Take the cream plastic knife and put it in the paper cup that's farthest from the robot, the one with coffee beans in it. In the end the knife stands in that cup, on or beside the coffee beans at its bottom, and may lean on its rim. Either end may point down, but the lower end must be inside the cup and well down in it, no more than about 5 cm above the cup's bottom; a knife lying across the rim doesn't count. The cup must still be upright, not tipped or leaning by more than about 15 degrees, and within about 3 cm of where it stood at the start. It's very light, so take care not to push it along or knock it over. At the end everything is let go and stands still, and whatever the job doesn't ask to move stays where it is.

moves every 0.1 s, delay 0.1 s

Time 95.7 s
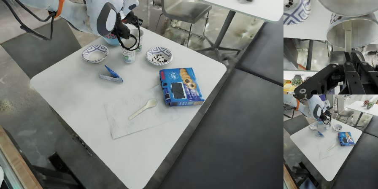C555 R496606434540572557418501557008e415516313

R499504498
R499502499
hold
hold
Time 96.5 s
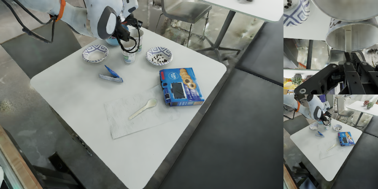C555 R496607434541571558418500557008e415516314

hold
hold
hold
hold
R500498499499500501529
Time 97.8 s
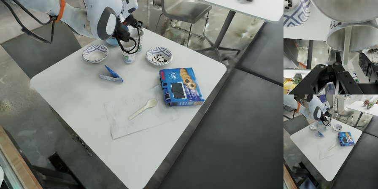C555 R496607433541571558418500557038e415516313

hold
hold
hold
R497494496
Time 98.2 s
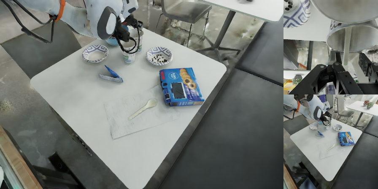C555 R496607433540571558418500557038e415515313

R494489492
R489480485500500499506
R485473479500500499506
R483466477500500500530
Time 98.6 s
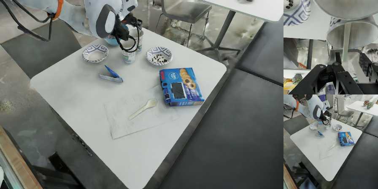C555 R494603432540571558418500557044e414512311

R484462476500500500525
R485460477500500500540
R486461479500500500531
R488465481500500500521
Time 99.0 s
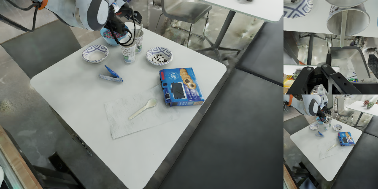C555 R491591428541570558418500557076e410503306

R489468483499500500512
R491480486
R494490490
R496498493
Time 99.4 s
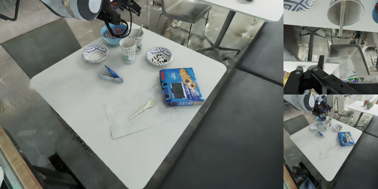C555 R489583425541571558418501557088e407497302

R498502495
R499503496
R499502497
R500500498
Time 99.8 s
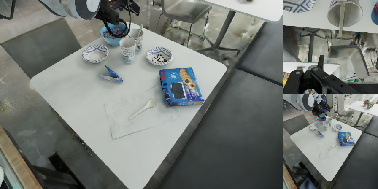C555 R489584424540571557418501557088e407496301

hold
R500498499
hold
hold
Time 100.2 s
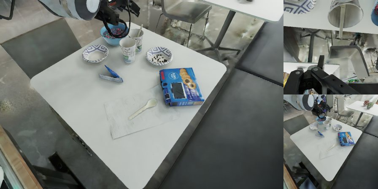C555 R489584423540571557418501557088e407496301

hold
hold
hold
hold
hold
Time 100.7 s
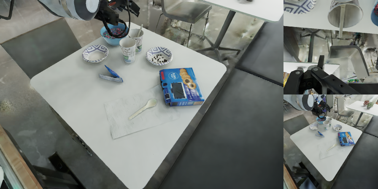C555 R488583423540571558418501557088e407496301

hold
hold
hold
hold
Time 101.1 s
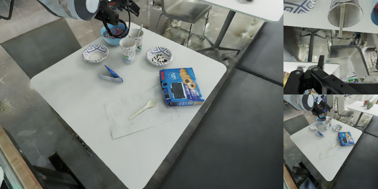C555 R488583423540571558418501557088e407496301

hold
hold
hold
hold
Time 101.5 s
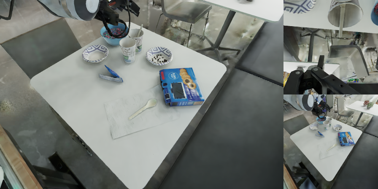C555 R488583423540571558418501557088e407496301

done
